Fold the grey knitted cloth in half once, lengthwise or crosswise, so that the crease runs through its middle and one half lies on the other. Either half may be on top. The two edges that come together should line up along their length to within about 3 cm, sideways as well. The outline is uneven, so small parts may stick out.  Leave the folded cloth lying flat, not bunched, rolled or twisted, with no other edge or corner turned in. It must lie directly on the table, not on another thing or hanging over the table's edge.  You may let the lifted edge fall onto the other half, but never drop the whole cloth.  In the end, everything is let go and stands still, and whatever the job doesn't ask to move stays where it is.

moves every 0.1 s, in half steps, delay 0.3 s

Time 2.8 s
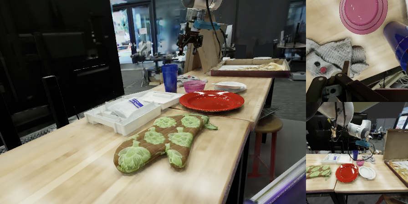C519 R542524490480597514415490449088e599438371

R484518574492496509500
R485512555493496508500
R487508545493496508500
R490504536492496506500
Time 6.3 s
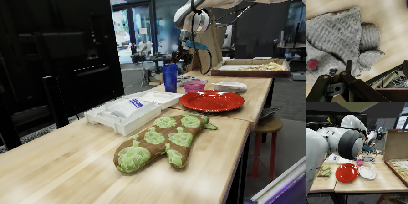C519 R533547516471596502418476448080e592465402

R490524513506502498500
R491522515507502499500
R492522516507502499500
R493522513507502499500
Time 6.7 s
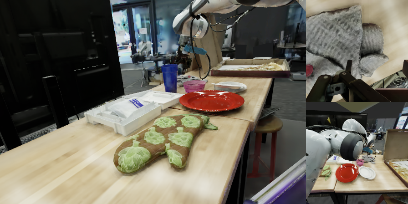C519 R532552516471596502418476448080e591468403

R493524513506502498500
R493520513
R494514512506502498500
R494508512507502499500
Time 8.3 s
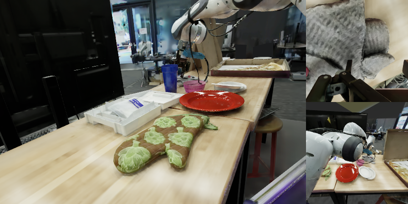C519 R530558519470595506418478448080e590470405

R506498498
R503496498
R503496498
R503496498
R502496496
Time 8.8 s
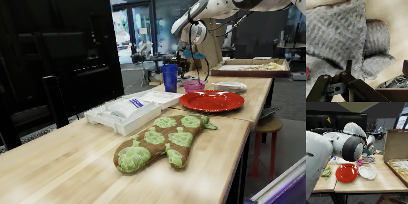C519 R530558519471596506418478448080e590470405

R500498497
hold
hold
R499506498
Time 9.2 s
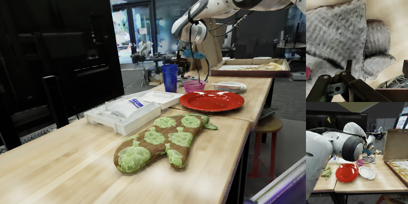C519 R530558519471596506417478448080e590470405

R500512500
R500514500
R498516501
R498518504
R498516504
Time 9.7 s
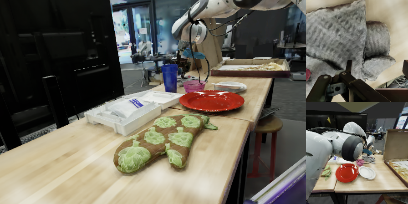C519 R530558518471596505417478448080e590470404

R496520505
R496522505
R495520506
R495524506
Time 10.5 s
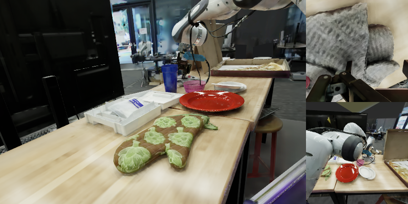C519 R531561517472596505417478449080e590470404

R500500500500500500500
hold
hold
hold
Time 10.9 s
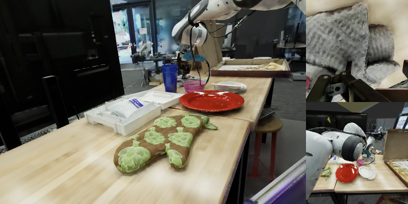C519 R531562517472596506417479449080e590470404

hold
R512502503
R526504508
R548504513
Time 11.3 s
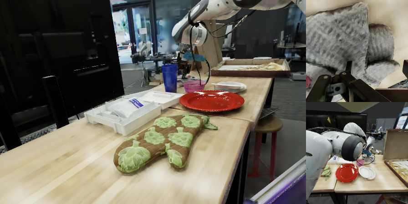C519 R531561517472596506417479449080e590469404

R565506515
R575506518
R575506518498494501500
R554504511500494503500
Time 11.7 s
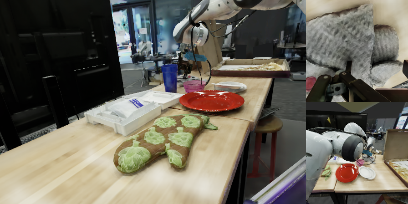C519 R534562519472596506416479450080e591469405

R545506506497492502500
R535506503497492502500
R531506501495492504500
R530506499495494504500
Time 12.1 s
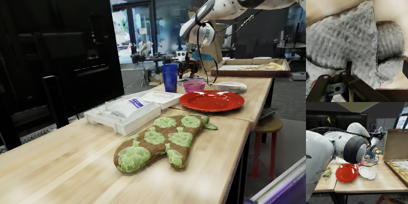C519 R545562522473596507415480451080e595469406

R523506497495494504500
R519508498495494504500
R516508495495494504500
R518510496495494504500
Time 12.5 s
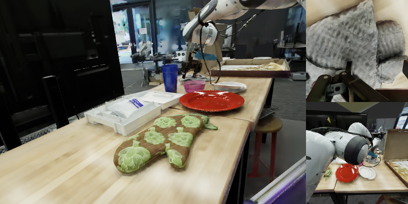C519 R550562523473596508416481450080e596469406

R520510497495494504500
R520510497494494505500
R514510495494494505500
R508510494494494505500
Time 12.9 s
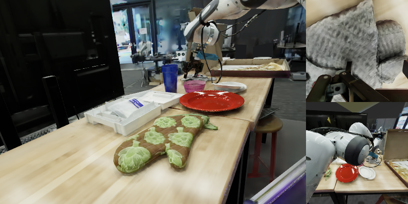C519 R552562524474596508415481450080e597469406

R502510493494494505500
R499510493494494505500
R500500500500500500500
R500500500
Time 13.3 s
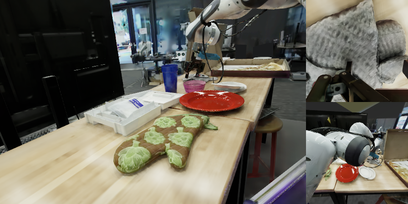C519 R554563524474596508415481450080e598469406

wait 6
R499474498
R497446500
R492432499503502488500
R489426496506504475500
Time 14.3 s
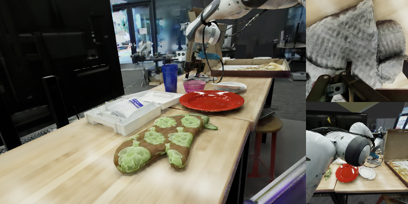C519 R554562524474596507416481450080e598469406

R482432494509506463500
R477444493511508456500
R475452494513510452500
R476458496512510450500
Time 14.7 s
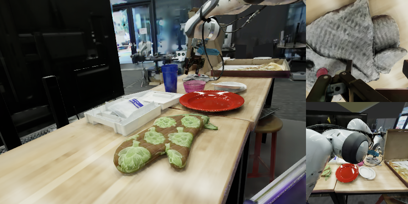C519 R554555525480597511414487451080e596466404

R483464498511510456500
R486466505511510461500
R495474509508506474500
R500484513503504485500
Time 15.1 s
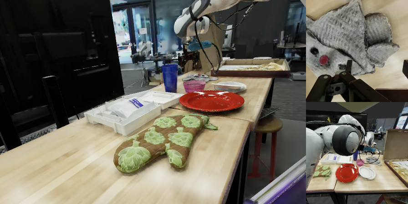C519 R550549523503598518411511455080e588464399

R501492514501502492500
R502496516
R498496514
R493496513
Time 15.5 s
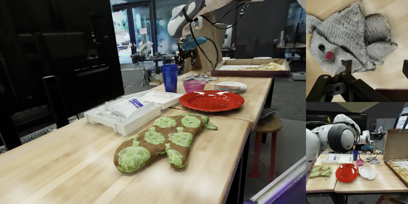C519 R549546522515597521412523459080e583464397

R491496515
R488492514
R490490513
R492488509
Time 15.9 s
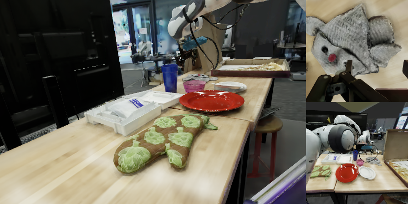C519 R550546522517596520412524459080e583464398

R495490504
R497494500
hold
R499502496
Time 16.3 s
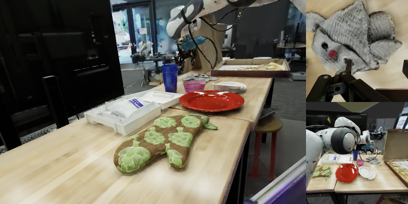C519 R549546524518596521412525459080e582467399

R500502497
R502502496
R503502498
R503502498
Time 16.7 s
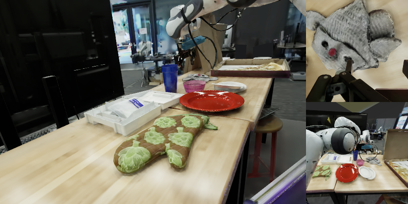C519 R548545524518596521412525459080e582467399

R503502498
hold
hold
hold
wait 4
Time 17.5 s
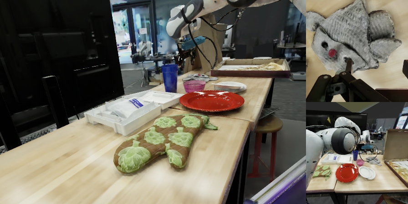C519 R549545524518596521412525459080e582467399

hold
R498524494500494500500
R497546490500488500500
R496560488501484502500
R498548491501486502500
R499538493501486502500
R502528496501486502500
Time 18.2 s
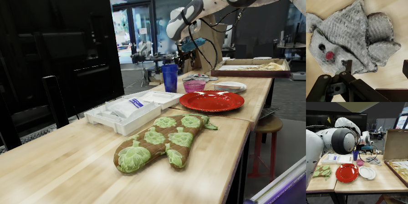C519 R549548523518596520413525458080e582467399

R500526497501486502500
R500522497501488502500
R500520497504488502500
R500516500504490502500
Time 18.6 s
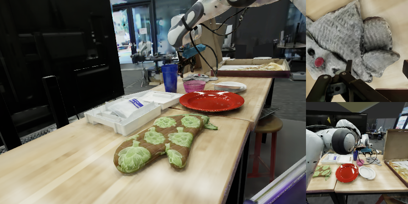C519 R548557521517596521415525453080e582467399

R502514499503490500500
R502512499501490502500
R503510500501490502500
R501506502502492503500
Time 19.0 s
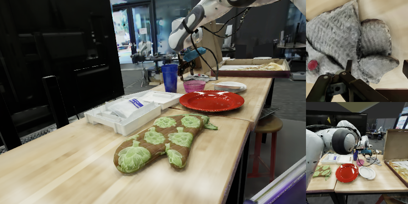C519 R548561521516596522417525450080e582467399

R502502503502494503500
R502498503
R502494503
R504494505
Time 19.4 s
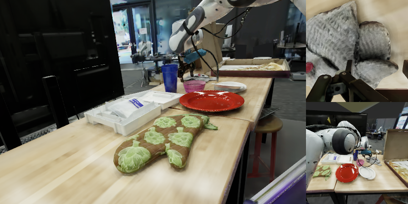C519 R548563520515596522418525449080e582467399

R502494506
R502496503
hold
hold
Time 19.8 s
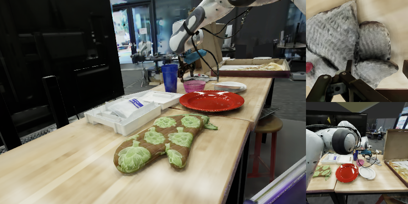C519 R548563520515596523418525448080e583466399

hold
hold
hold
hold
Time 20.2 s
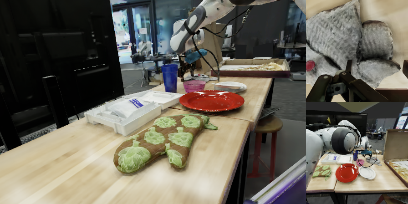C519 R548562521514596523419525447080e583466399

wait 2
R498506501
R498512501
R498512501
R498518501
R497522502
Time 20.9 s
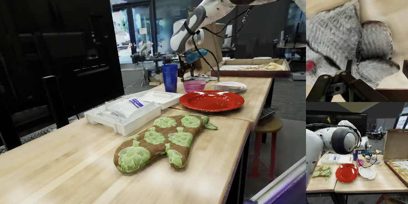C519 R548562520514596523419525447080e583466399

R498520504
R496522505
R496526505
R496524508
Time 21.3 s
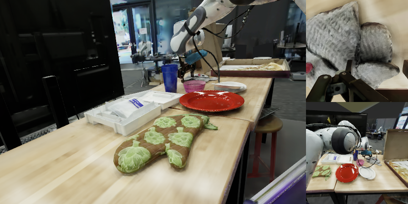C519 R548564520514596523419525447080e583466399

R496528508
R496528508
R496526508
R496528508
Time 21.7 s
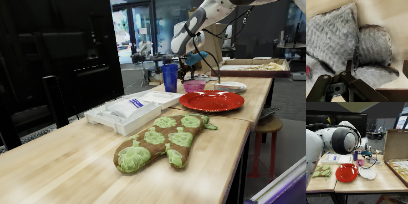C519 R548566519514596523419524446080e583466399

R500500500500500500500
hold
hold
hold
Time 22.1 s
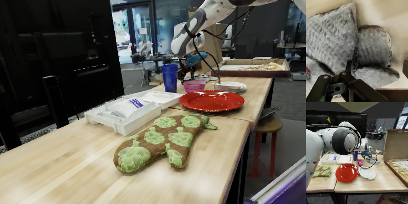C519 R548566519514596523419524446080e583466399

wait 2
R500502500500500500460
R500502500500500500460
R500502500500500500460
R498508497499500498460
R502512496499500498460
R503514498499500498460
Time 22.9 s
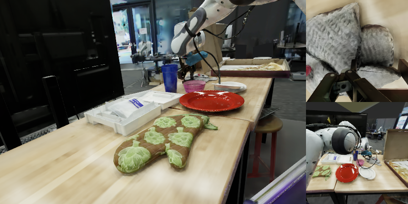C519 R548565520513596524419524447063e583466399

R504520495498500497460
R502518496499500498460
R502516499499500498460
R502516499499500498460
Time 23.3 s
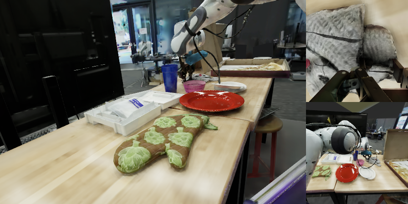C519 R548564520513596524419524446045e583465399

R502514499
R502514499499500498460
R500512500499500498460
R500512500499500498460
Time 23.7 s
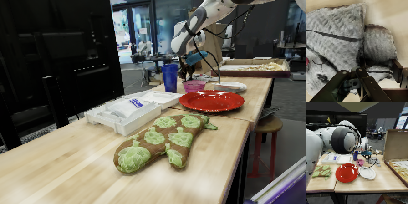C519 R548565520513596524419524446043e583465399

R500512500
R500512500
R500512500
R500512500
R500512500
R501512502
R501512502
R500512500
R500512500
R501512502
R501512502
R501512502
R508490507
R516470511
R524434517500502497490
R532400521
R528368519506502495490
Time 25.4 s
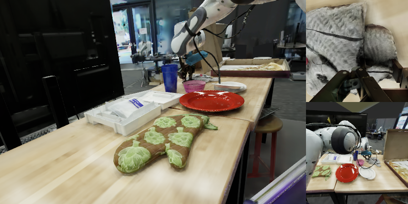C519 R548565519513596524419524446043e584465399

R519348515511500494490
R503344500509500508490
R491348489505498519490
R480356475499498534490
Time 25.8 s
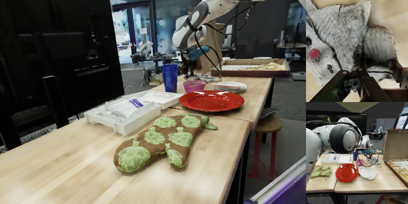C519 R551556522513596525419525447043e586463398

R477362464494496545490
R481380462493496543490
R483394462495496539490
R489428470495498526490
